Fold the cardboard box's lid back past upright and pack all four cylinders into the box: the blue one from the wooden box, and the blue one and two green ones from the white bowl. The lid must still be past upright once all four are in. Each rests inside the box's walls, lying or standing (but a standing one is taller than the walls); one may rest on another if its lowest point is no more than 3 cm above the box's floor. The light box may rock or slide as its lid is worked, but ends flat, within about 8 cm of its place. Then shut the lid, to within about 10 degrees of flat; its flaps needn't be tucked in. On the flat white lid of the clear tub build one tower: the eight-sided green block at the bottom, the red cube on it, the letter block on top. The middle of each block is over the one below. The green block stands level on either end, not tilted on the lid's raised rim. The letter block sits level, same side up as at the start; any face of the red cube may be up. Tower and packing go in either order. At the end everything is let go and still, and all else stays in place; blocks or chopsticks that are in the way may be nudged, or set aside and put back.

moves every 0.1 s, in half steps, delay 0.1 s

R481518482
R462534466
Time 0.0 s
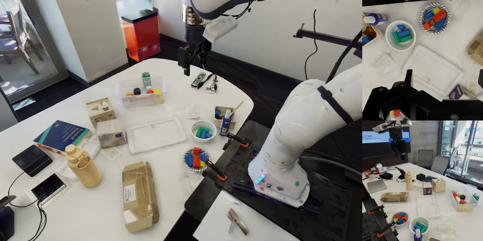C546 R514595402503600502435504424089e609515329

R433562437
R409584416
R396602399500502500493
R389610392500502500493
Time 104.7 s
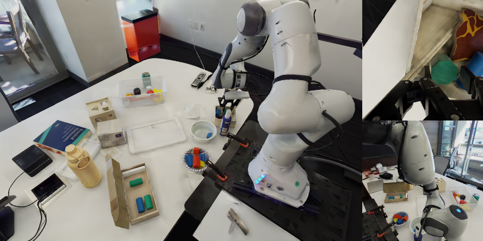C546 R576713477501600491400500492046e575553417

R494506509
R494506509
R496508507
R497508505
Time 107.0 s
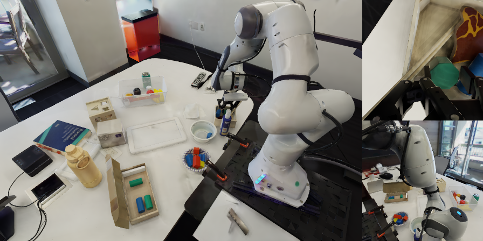C546 R575716477501599490400501494046e574556419

R499504506
R499504506
R497504504
R498504502
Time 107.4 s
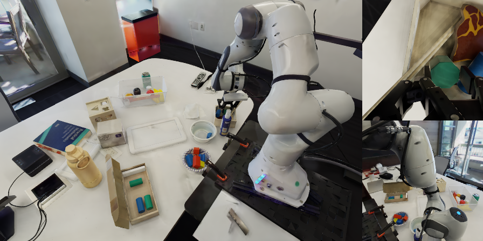C546 R575716477501600491400501494046e574557419

hold
hold
hold
hold
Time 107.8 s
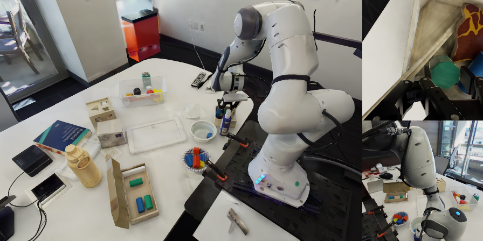C546 R575717478501600491400501494046e574557419

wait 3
R502498500500498502460
R502498500500498502460
R502498500500500502460
R500498500500500500461
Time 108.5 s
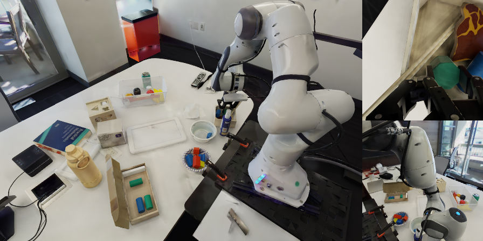C546 R575717478501600491400500494039e574557419

R500498500500500500461
R498498498500500500461
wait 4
R498488498
R496478499
R496464497
R497452495
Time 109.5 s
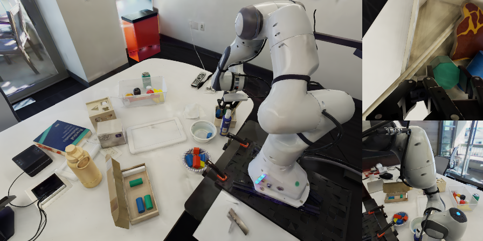C546 R575717478500600492400500494039e574557419

R498434489
R501420484
R502414482
R502414480
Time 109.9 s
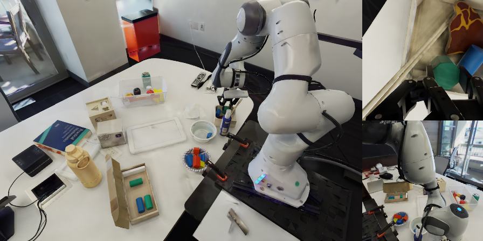C546 R574710480499600494400499494039e575552417

R504434478
R506456479
R509476477495500495490
R508486479495498495490
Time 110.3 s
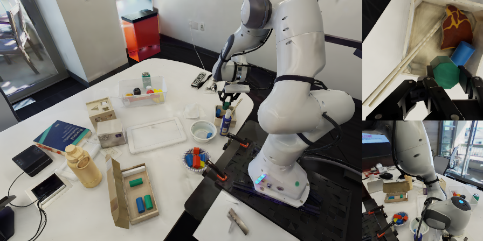C546 R573702480498600494400498494039e575546413

R508490481495498495490
R508490483495498495490
R507490487
R504490493
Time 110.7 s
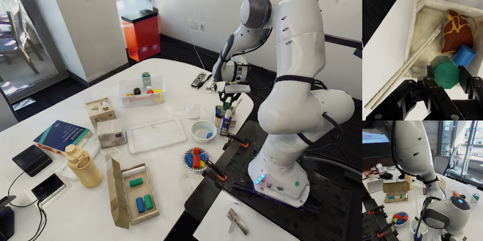C546 R574702478499600493400499494039e575546412

R503492496
R502496498
hold
hold
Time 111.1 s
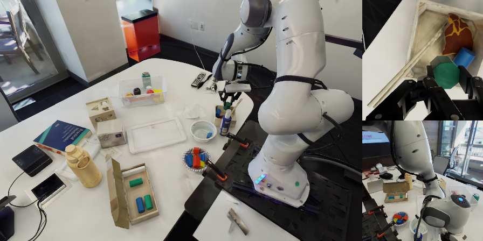C546 R574700477501600491400500492039e574544411

hold
hold
R500502502
R500502502
